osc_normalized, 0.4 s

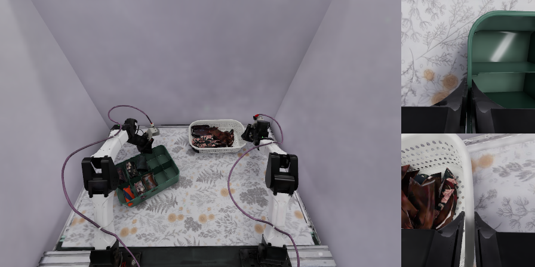R 623 -327 70, 84 17 -52, -1 -94 -34, 11. L 510 240 69, 24 -55 -80, -85 -51 10, 2. Camera -59 -36 854, 67 -2 -74, -2 -100 0

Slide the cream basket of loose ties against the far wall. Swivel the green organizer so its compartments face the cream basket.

[0.115, -0.017, -0.001, -0.006, 0.001, -0.018, 0.92, -0.119, -0.247, 0.006, -0.013, -0.004, -0.257, 1.00]
